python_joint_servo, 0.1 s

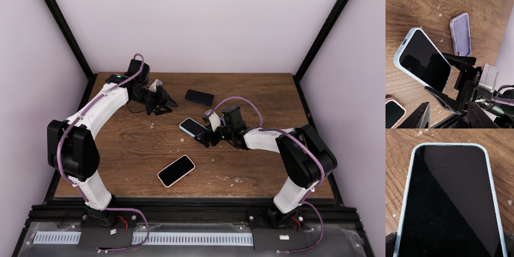R joints 28 98 45 11 -28 -5, 332 -38 69, 36 72 -60, 77 -59 -24, 75. L joints -17 101 87 -49 41 -44, 365 81 202, 16 -72 -68, 21 -65 73, 29. Camera -148 4 845, 54 0 -84, 1 -100 1
right.servo_j([0.495, 1.709, 0.784, 0.194, -0.486, -0.080])
right.gripper.move(0.075)
left.servo_j([-0.294, 1.760, 1.524, -0.850, 0.712, -0.762])
left.gripper.move(0.029)

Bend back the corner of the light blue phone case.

right.servo_j([0.459, 1.636, 0.754, 0.293, -0.525, -0.068])
right.gripper.move(0.058)
left.servo_j([-0.328, 1.792, 1.511, -0.770, 0.679, -0.809])
left.gripper.move(0.028)
